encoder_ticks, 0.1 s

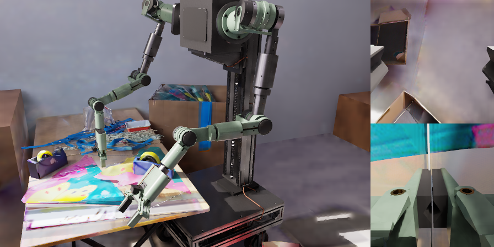R joints 116 -93 -77 -48 3 71 7, 508 -330 17, 2 1 -100, -9 -100 -1, 1. L joints 79 97 -94 -81 9 45 -16, 668 460 208, 72 0 -69, -1 -100 -1, 75. Torso joints 643. Base. Camera 961 1354 869, -47 -81 -34, -87 50 0
3364,993,1173,1501,2085,2857,2132,1,2948,3156,980,1122,2152,2558,1869,75,643,0,0,2048

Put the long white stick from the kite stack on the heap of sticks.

3349,1004,1169,1475,2100,2866,2095,0,2948,3156,980,1122,2152,2558,1869,75,643,0,0,2048
